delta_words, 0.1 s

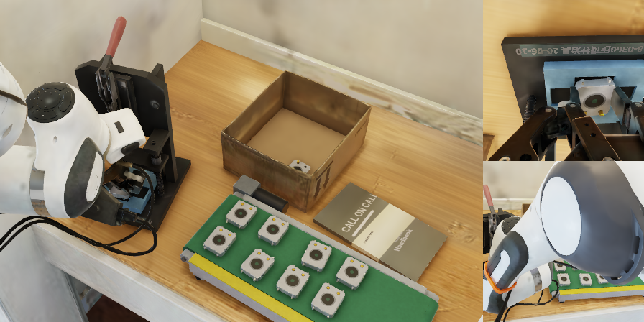R -223 851 707, 9 93 35, -95 -2 30, 38. Camera 899, 0 74 67, 100 0 0

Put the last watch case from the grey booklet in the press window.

R right 0 tipaway 0 close 14
